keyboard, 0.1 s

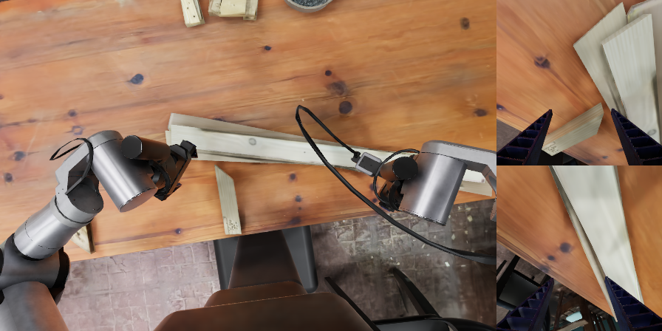R 346 715 -65, 17 98 -8, 51 -2 86, 70. L -177 715 -32, 11 99 -3, 51 -3 86, 82. Camera 791, -3 100 -3, 100 3 0

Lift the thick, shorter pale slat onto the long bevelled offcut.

R> d15 w3 q1 L> d12 w4 q2
